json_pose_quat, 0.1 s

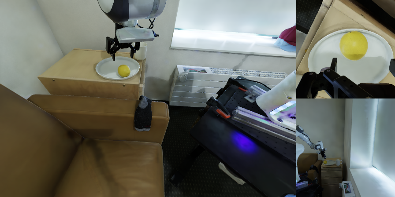R 611 298 158, 26 1 -97, 22 97 7, 88. Camera 155 574 423, 48 -50 -72, -68 -73 6
{"arm": {"position": [0.611, 0.298, 0.158], "rotation": [0.129, 0.114, 0.985, 0.020], "gripper": 0.088}}

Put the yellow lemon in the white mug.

{"arm": {"position": [0.607, 0.295, 0.153], "rotation": [0.120, 0.106, 0.987, -0.010]}}
